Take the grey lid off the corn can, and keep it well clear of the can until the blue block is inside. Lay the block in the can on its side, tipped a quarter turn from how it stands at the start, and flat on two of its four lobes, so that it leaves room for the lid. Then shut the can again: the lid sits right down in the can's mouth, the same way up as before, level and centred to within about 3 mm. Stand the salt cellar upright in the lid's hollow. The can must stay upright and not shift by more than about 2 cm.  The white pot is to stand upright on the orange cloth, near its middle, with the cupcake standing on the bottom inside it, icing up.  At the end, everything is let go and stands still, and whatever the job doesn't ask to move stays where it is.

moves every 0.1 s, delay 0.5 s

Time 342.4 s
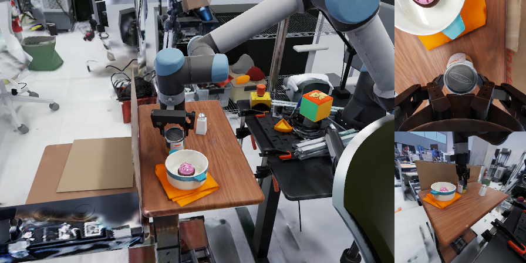C534 R483652465501597524400500506062

hold
hold
hold
hold
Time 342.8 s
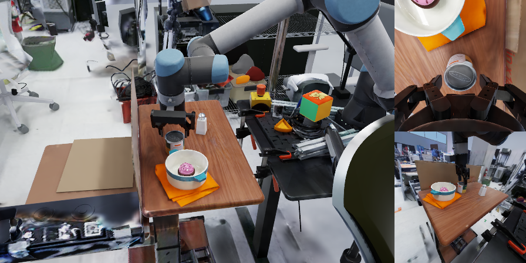C534 R483652465501597524400500506073

R501492500
R501484501
R510472513497503500500
R518465525494505500500
R534471544489509501477
R541482554487511502477
R545494558487512503478
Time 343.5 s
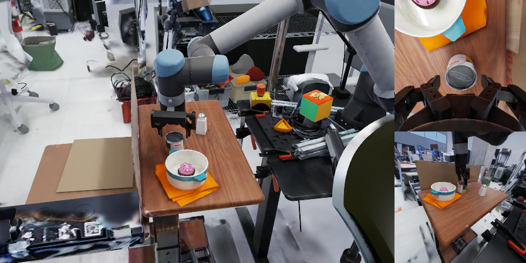C534 R483652465501597524400500506076

R540496554488511504493
R529497539491507503500
R520497527494505502500
R508497511498502501500
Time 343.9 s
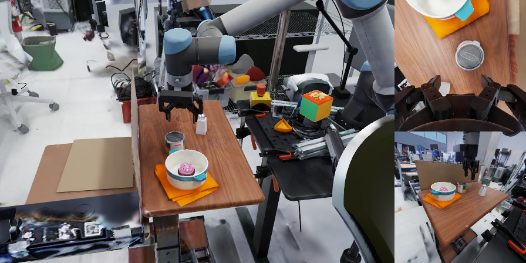C534 R491643475503599515401501513067

R504497506
R499496501
R499497501
R499497501
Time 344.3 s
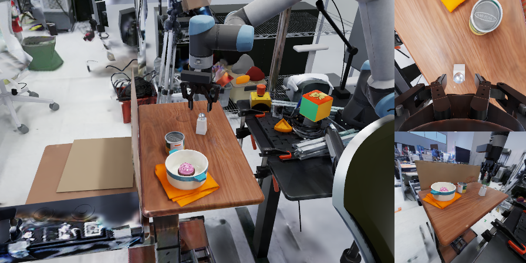C534 R505642492501600501403501525053

R499497501
R500498501
hold
hold
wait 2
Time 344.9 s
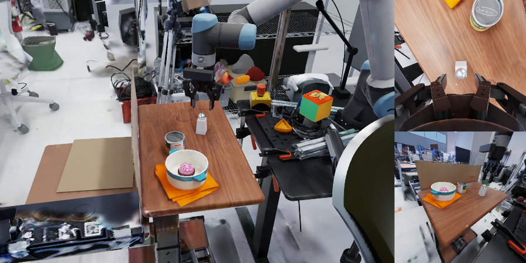C534 R506642494500600500403500526053

R500508501
R499517501
R500532501500499500500
R500541500
R501536500
R501524500
R502511500
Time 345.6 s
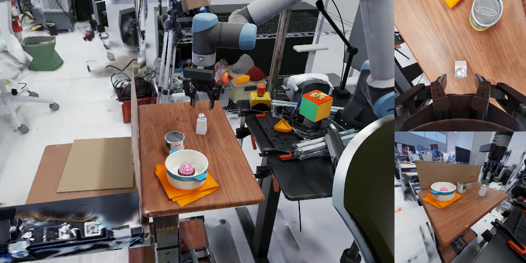C534 R506643495500600500404500526053

R502507500
R501504500
R501503500
R501503499500500499460
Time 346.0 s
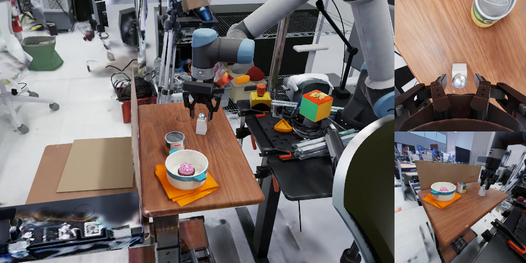C534 R505654495499600500403499525053

R501501499500500500460
R501501500500500500460
R500500500500500500463
R500500500500500500472
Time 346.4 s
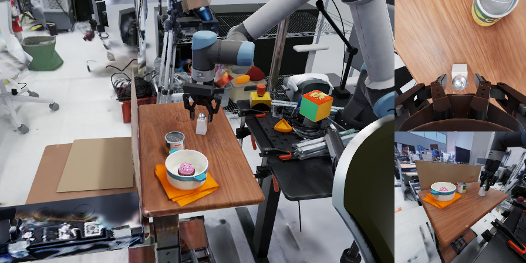C534 R506656495499600500403499525053

R500500500500500500472
R500500500500500500472
hold
hold
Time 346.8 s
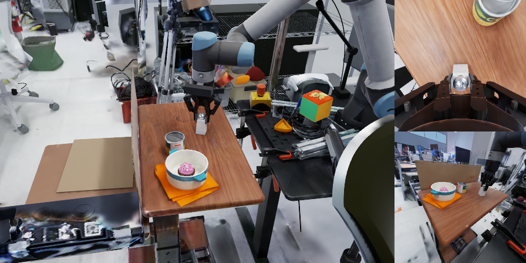C534 R506656495500600500403500525028

R499493499
R498487498
R487474488
R477465478500499500490
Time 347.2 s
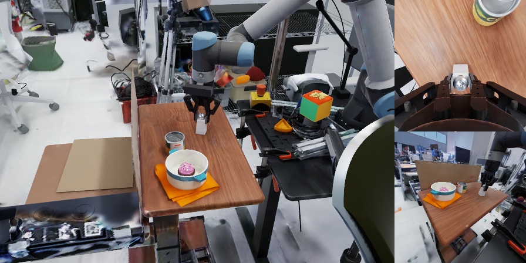C534 R506656495500600500403500525028

R464459466
R459461461500498500490
R459469461
R463476464
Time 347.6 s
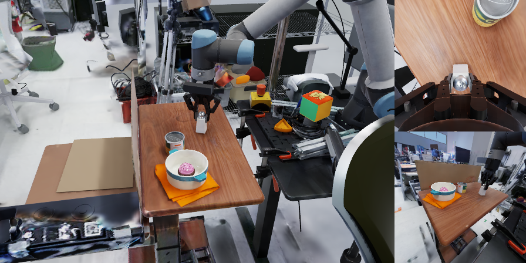C534 R506654494500600500403500525028

R476491476
R485501485
R496506495
R498502497
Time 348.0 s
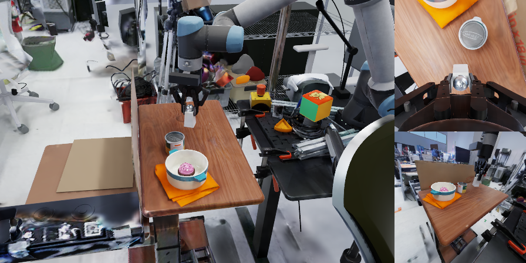C534 R493640483500600500403500524028

hold
hold
hold
R499496496500499501490
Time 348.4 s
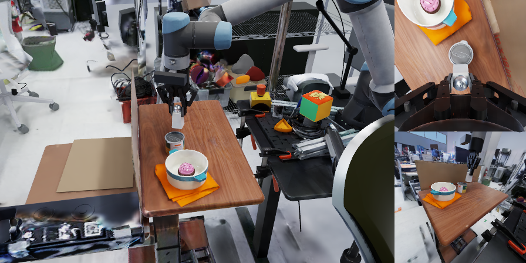C534 R485637475500600500403500524028

R498492493
R495496482
R493501474
R494512476
R497517486
R499517496
R500513498
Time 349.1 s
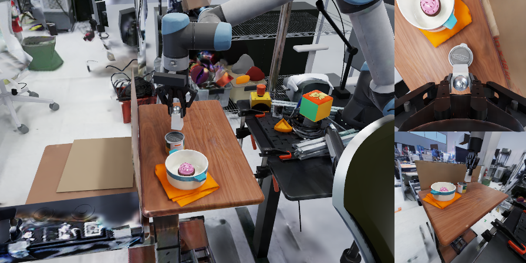C534 R485636473500600500403500523028

R500508500
R501506500
R501504500
R501503500
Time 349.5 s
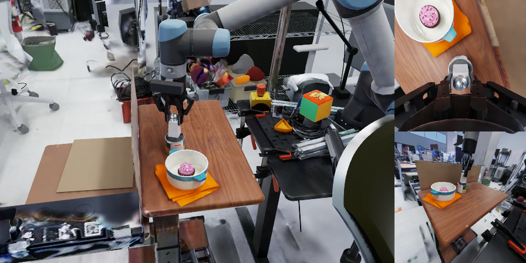C534 R483640466499600500403499523028

hold
hold
R500501500500500499523
R500500500500500499523
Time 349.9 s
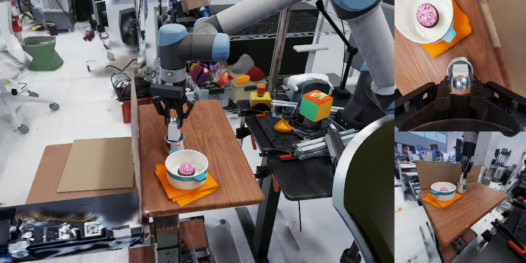C534 R483642465499600500403499523028

R500500500500500500523
R500500500500500500516
hold
R500498500
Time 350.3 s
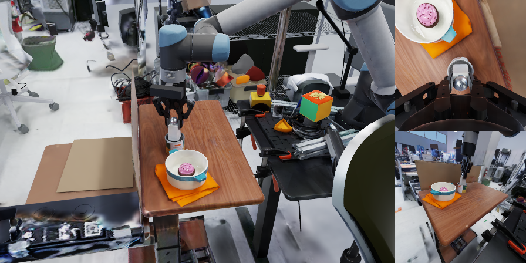C534 R483643465500600500403500523028

hold
hold
R500493500
R500487500
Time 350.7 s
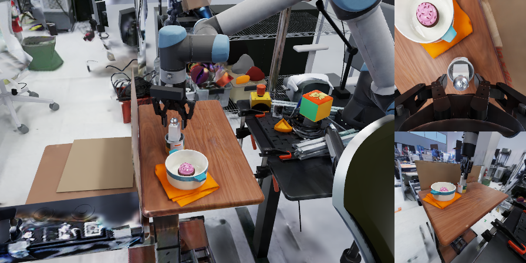C534 R483643465500600500403500523051

R502470501
R504458501
R514451503
R521454505
R522468506
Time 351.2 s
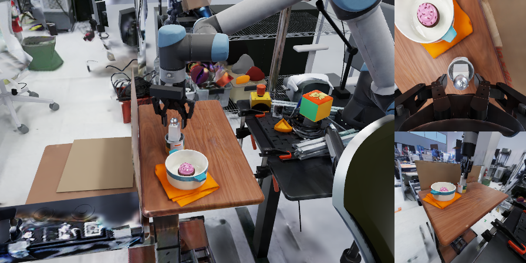C534 R483642465500600500403500523051

R516479505
R509492503
R504496502
hold
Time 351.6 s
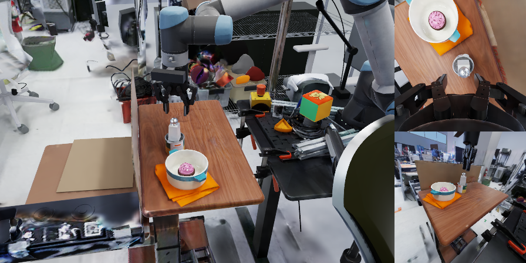C534 R486629466501600500403501523051

hold
hold
hold
hold
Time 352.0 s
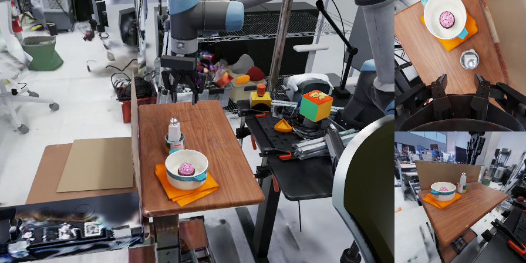C534 R491622467500600500403500523051

hold
hold
hold
hold
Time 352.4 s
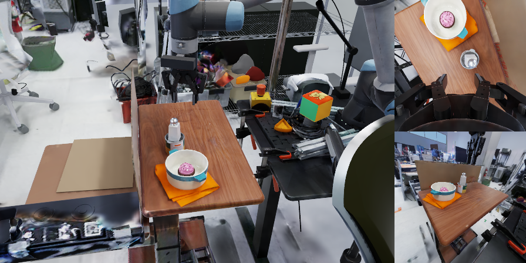C534 R491622467500600500403500523051

hold
hold
hold
hold
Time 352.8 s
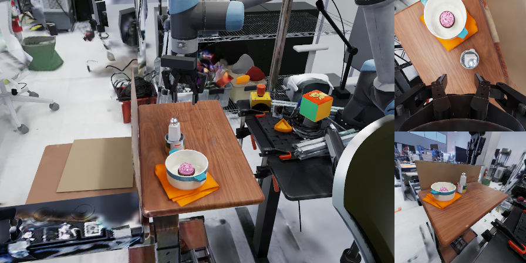C534 R491622468500600500403500523051

hold
hold
hold
hold
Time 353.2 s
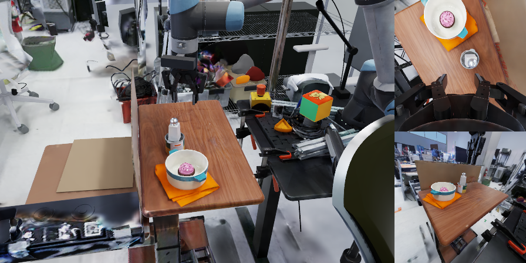C534 R492622468500600500403500523051

done
